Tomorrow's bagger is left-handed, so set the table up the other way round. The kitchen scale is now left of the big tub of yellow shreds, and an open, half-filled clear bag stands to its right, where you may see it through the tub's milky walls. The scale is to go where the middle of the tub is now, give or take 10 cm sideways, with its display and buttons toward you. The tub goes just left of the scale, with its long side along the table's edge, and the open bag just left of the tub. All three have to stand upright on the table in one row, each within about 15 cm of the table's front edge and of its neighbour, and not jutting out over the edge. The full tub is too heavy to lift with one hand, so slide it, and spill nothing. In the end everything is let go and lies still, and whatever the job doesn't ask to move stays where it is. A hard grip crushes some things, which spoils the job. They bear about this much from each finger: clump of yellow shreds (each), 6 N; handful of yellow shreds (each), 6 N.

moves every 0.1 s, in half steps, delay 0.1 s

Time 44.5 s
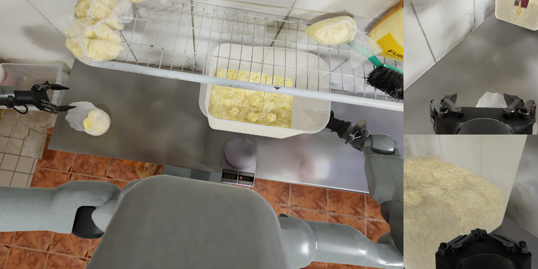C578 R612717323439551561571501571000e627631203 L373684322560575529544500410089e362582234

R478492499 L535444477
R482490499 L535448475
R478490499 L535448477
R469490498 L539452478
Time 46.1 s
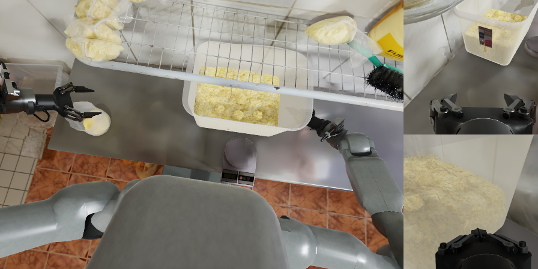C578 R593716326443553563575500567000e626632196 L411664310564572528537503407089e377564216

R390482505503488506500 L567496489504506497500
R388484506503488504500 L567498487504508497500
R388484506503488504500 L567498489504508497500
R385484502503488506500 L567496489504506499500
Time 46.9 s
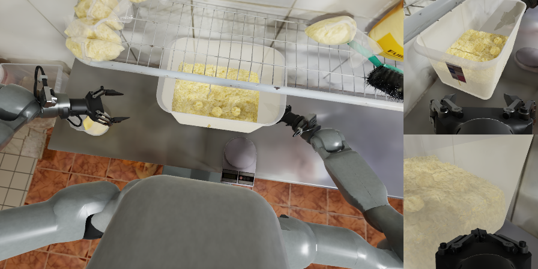C578 R567716331443552564575499567000e627632201 L439664306569568526529507405089e378564215

R385484498501488506500 L569500486504508497500
R385484498501488506500 L569500486504506497500
R384484496501488506500 L569500486504506499500
R384484496501488504500 L567500487502508500500e486510516
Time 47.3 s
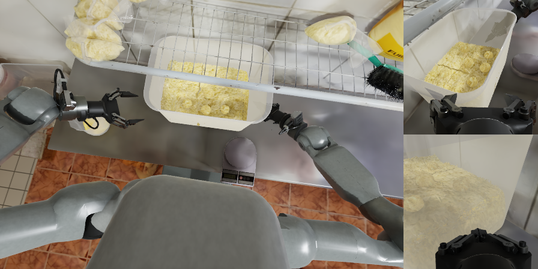C578 R556716332443552564575500567000e627631207 L450664304570566525526509404089e377564216

R386484496501488504500 L567500487502508498500e483514521
R386482494503488506500 L569498486504508497500
R384482494503488506500 L568500484504508497500
R384482494501488506500 L541500490502506498500
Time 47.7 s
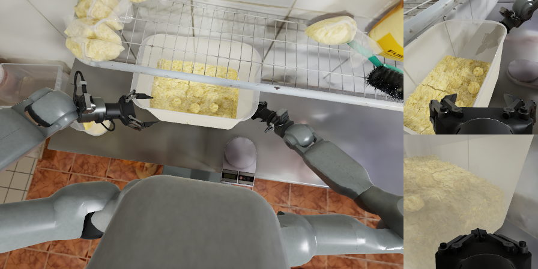C578 R542717335444552564575499566000e627630217 L465664302572565524522511403089e375566221

R384480492501488506500 L513500494
R386480492501488506500
R386480492503488506500
R388480493503488506500
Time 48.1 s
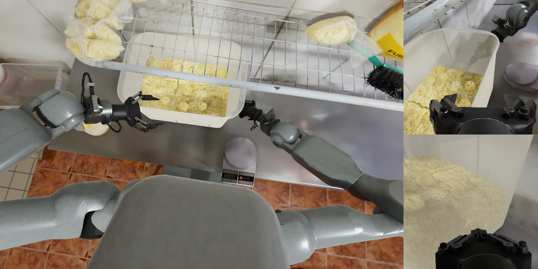C578 R529717337444553564575499567000e626630227 L467664301573565522520511403089e375566223

R390478493501488506500
R412478490501488506500
R420478489503490506500
R428480490503492506500
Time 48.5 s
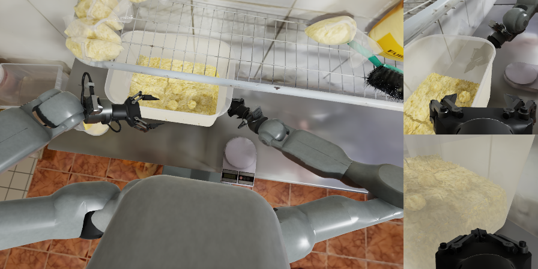C578 R518717338443553563574500567000e624631237 L467664301573565522520511403089e375566223

R430480492503490506500
R430478490503490506500
R442478488503490506500
R460480485503490506500
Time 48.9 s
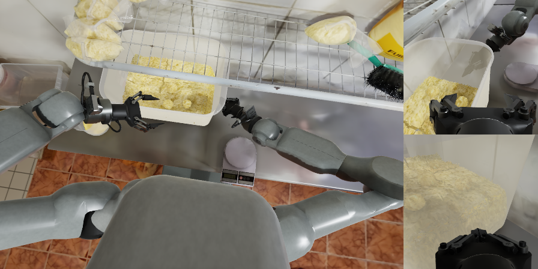C578 R513717338443552563574499567000e622631241 L467664301573565522520511403089e375566223

R472480486501492506500
R478482485501492506500
R482484486503492506500
R486484488503494504500
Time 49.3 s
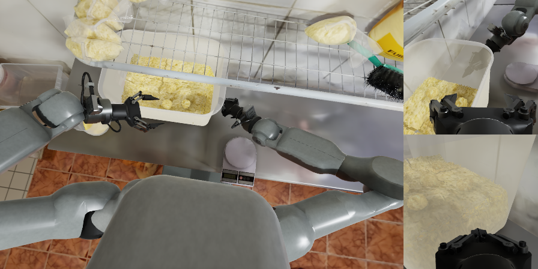C578 R513716337441552562573500569000e623631240 L467664301573565522520511403089e375566223

R491486491
R493488493
R493490495
R492492497
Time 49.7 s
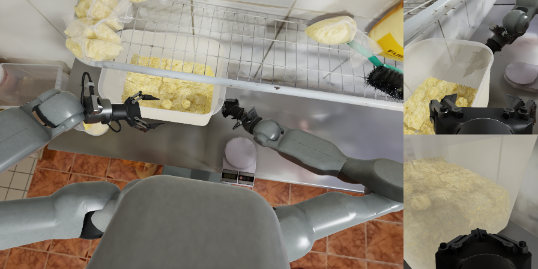C578 R513715336440551561572501570000e623631238 L467664301573565522520511403089e374566224

R492492497
R492492497
R494492499
R494494499
R494494499
R494494499
R537502491 L494528513
R583510484 L487554526
R613520468500504500500 L490568518
R614522452502506500500 L497568506
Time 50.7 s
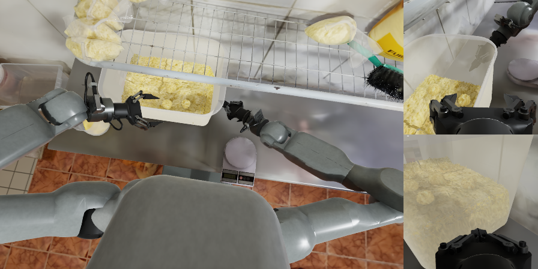C578 R519716332437550559569501572000e625631230 L465670304573564523520512403089e373568229

R599518426502502502500 L499566496
R591518415 L501564494
R588518411500504502500 L500540486
R586516409 L499516476e491510493
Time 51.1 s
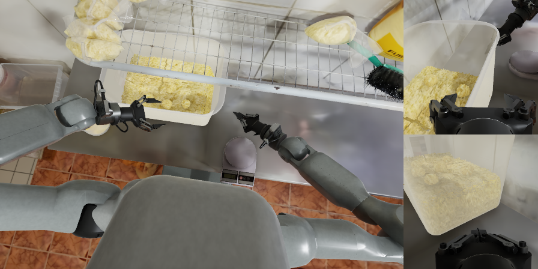C578 R537718315434547559567500574000e626631202 L465683305573564523520512403089e369572238

R590518407500504502500 L496504472498504500500e494504483
R588516407501504504500 L498506468498508500500
R584522405500504502500 L495506466496510501500
R575522403 L495506464496510501500
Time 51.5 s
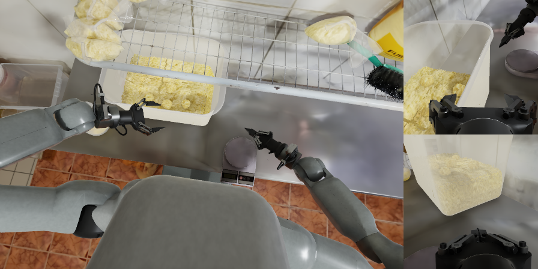C578 R550719296432544559566500576000e621630179 L464682301574564521516513402090e369573236

R550522398500506500500 L493508463496510503500
R532518395500508500500 L494508456494512501500
R504518386496506503500 L495508452494514501500
R488516385496506503500 L495508450494514501500
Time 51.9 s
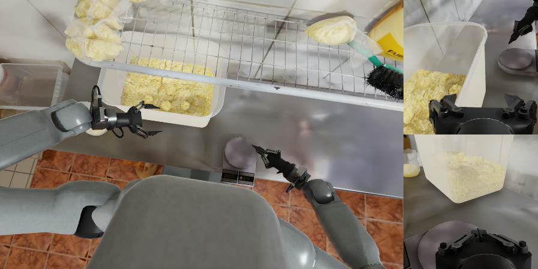C578 R555722276432542560566500575000e611626162 L462681297575564517510514401090e369572234

R480516384498508500500 L495508448494514501500
R479516382498508500500 L494508444494516501500
R482516383498508502500 L494508442494518501500
R482516383496508503500e402484417 L494508442492518501500
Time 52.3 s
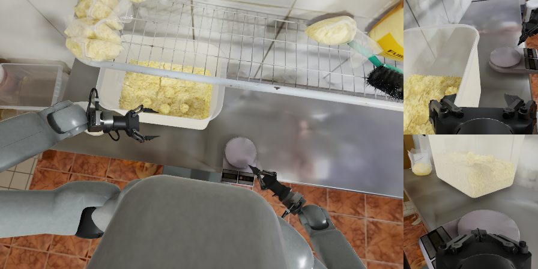C578 R549723254433541562567499574000e598620148 L461681292576564511502515401090e370571232

R479518382496508501500e385492413 L494508442492516503500
R485514391500512500500 L494508442494516503500
R484524411500510500500 L494508440494518501500
R482536428496508501500e413522454 L496508440492518501500
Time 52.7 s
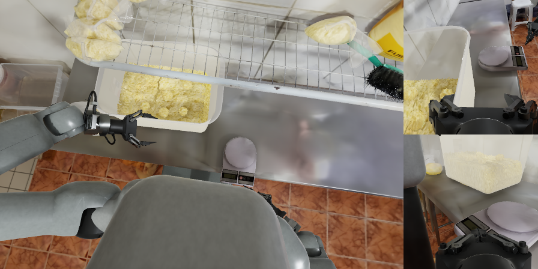C578 R543726232434540563569500572000e581620135 L459681286577564504493515401090e370570230

R480548471e423558458 L494508440492518501500
R483558506500506500500 L492508441494518501500
R479560521 L491506439494520503500
R479562521e458584486 L493506438492520503500
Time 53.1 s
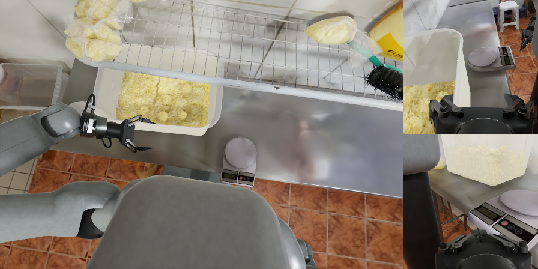C578 R537736229434541563570501572000e571628130 L457681280576564497484515402090e370570228

R490540514e454560486 L493506438492520501500e488514484
R501514510 L493506438494520501500e481520480
R506506501 L493504438494520501500
R506506499 L495504436494520501500
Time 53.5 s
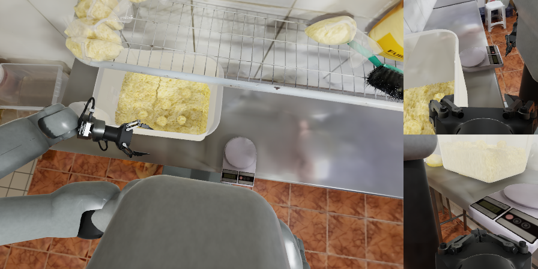C578 R535740231434540564570501571000e566637128 L454681275575565490475514404090e369572225

R506506499e473510492 L500504460492514499500
R506506497e466514491 L506504485492510499500e473530512
R506502503 L507506491494506501500e475528510
L505502489
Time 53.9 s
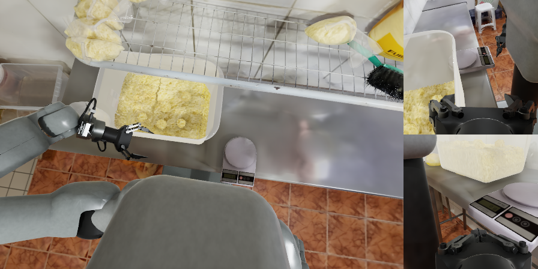C578 R536741231435540564571501571000e563638128 L454681272575565484470512405090e367574225

L503502490
L503502490
L503502490
L503502490
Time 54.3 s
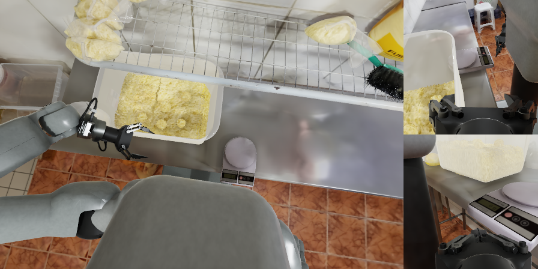C578 R536741231435541564571501571000e563639127 L454681272574565485470512405090e366575226

L503502490
L503502490
L503502490
R502520514 L503488504
R502538530 L502476518
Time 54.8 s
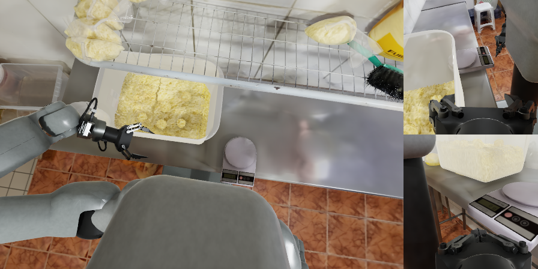C578 R536742232435541564571501570000e562641128 L455680272574565484469511405090e366575225

R502528544e497556508 L487460522
R505508548e495546507 L469450525
R505484534 L461444526e508494456
R501466518 L459444526e502504457
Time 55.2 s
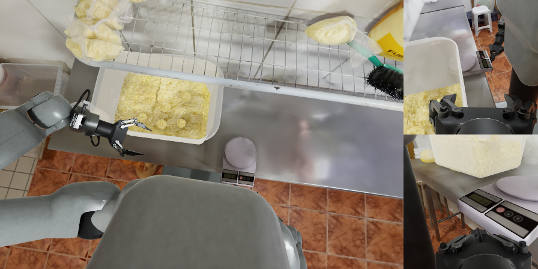C578 R537746239435541564571501571000e563648129 L450671275574565482468510406090e368573221

R500464514 L455452524502492500500
R498468516 L449460523500486500500
R497480525e494506499 L444472520498478500500
R497490533e494520503 L442480520498474500500
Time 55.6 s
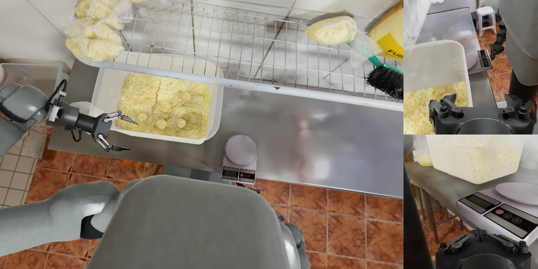C578 R537741241435541564571502571000e563647129 L441663278575565487475510404090e370572212

R499492549 L440484517496474499500e510502454
R498492557 L438484517496474499500e508504458
R496492561 L438484519496474501500
R496492561 L438484519496472501500
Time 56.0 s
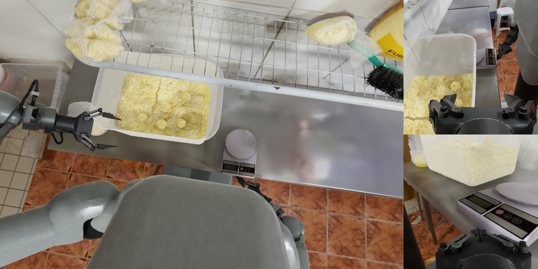C578 R537741251435542564571502570000e564653131 L430659281577564498492506400090e374571204

R500492561 L438484517496472501500
R502492560 L437486515496474501500
R504492560 L438486517496474501500
R504492560 L438484517496474499500
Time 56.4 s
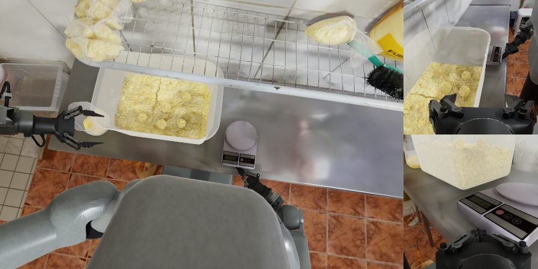C578 R538741261435541564571502570000e569660135 L418657284576564510510503401090e378569200

R506492558 L440484517496474501500
R505494550 L447488513498478500500
R504494540 L459490510498484500500
R501500520 L477494507498490500500
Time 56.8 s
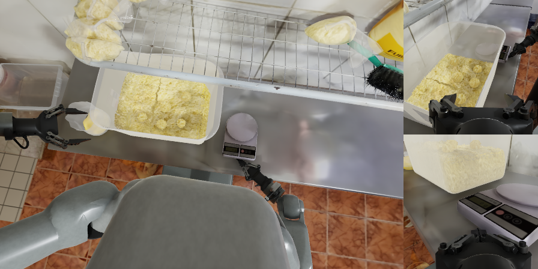C578 R539740270435541564571502571000e573666139 L409654286574565518524500403090e380568197

R499502504 L491498505
R496502488
R496500482
R496500484
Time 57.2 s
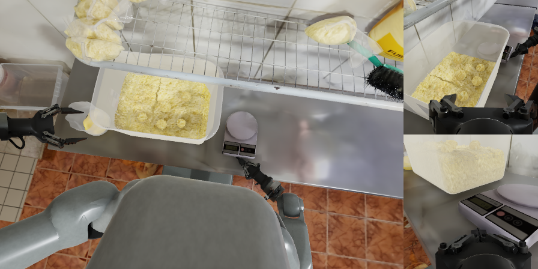C578 R539741269435541564571501571000e573667139 L408654286574565519525500403090e380567197

R496498488 Le507490507
R498498486 Le509488509
R498498486
R496498486
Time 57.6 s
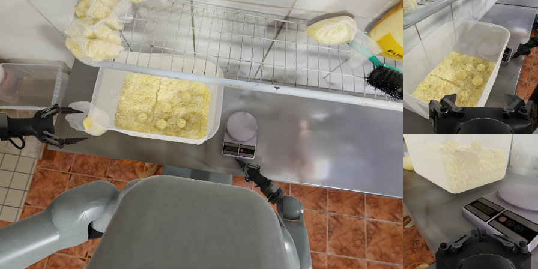C578 R539740267435540565571501571000e571665138 L407654286574565520526500403090e381567198

R496496486e484492490
R496498486
R499498494
R497500496
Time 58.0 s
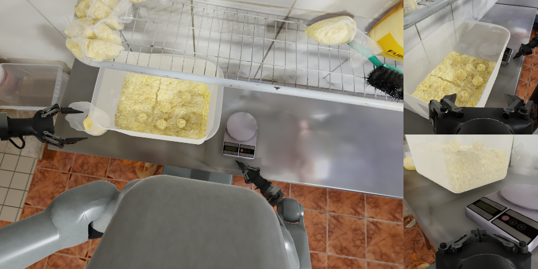C578 R538740265435540565571501571000e570662136 L407654286574565520526500403090e381566198

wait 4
R523468479
R548436457
R575426457499504496540
R582430466497508496540
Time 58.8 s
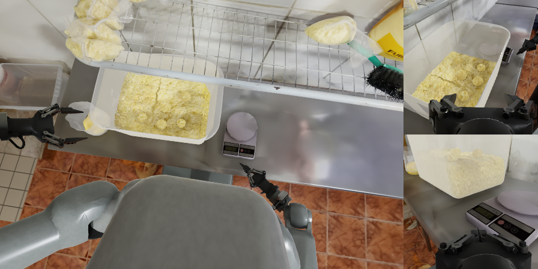C578 R546730260436540565571501570006e569655133 L407654286574565520526500403090e381566198

R585430474498512498540
R588432478498512498540
R588432480500512498540
R590430479499512496540
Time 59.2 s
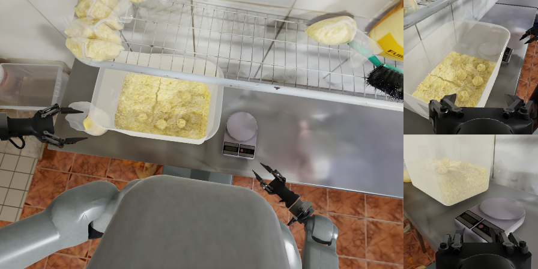C578 R563715256441539570577501564063e568643130 L407654286574565520526500403090e381566198

R592432479497514496525
R592432479498514498512
R578442481498512498500
R567454485500510498500
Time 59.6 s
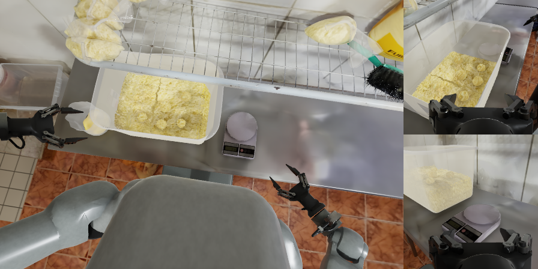C578 R579701253447540575582501557087e566636128 L407654286574565520526500403090e381566198

R549464489500506498500
R541472492498506498500e510470503
R523484495e508474503
R510496497
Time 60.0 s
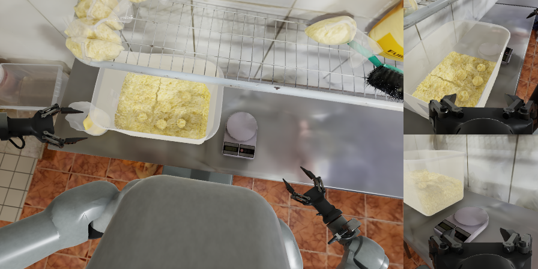C578 R587695251450541577584501554087e566632128 L407654286574565520526500403090e381566198

hold
hold
hold
hold
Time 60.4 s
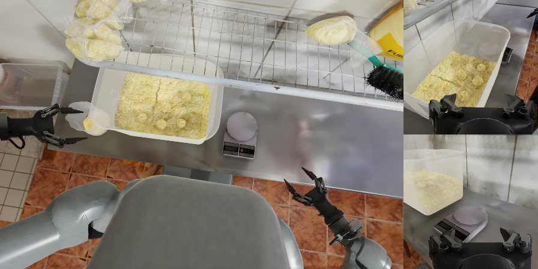C578 R587695251450541576584501554087e567631128 L407654286574565520526500403090e381566198

hold
hold
hold
hold
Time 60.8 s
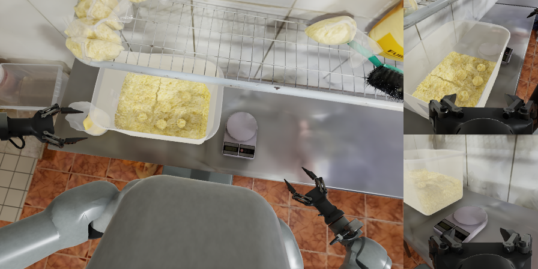C578 R587695251450541576584501554087e567631128 L407654286574565520526500403090e381566198

hold
hold
hold
hold
